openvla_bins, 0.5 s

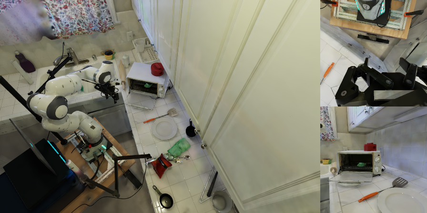R -399 -45 1419, -10 77 63, -84 -41 37, 88. Camera 1290, 0 -59 -81

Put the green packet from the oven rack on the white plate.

146 119 140 145 136 184 255
